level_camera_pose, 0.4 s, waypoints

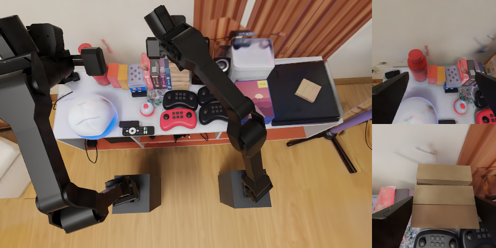R -29 552 447, -1 74 67, 100 1 1, 70. L -289 440 332, -1 63 78, 100 0 2, 85. Camera 810, -1 95 31, 100 1 0
R493638362499574567600501501070 L428610333499563578600500502085

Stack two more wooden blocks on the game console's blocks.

R499621358490567573600504509030 L428610333499563578600500501085
